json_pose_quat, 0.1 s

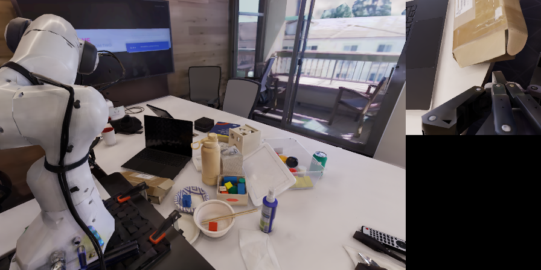R 448 -163 109, -56 -47 -68, -41 87 -27, 0. Camera -474 22 659, 64 -63 -45, -71 -70 -3
{"arm": {"position": [0.448, -0.163, 0.109], "rotation": [0.341, 0.149, -0.905, 0.206], "gripper": 0.000}}

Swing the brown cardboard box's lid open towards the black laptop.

{"arm": {"position": [0.457, -0.172, 0.106], "rotation": [0.349, 0.151, -0.900, 0.212]}}
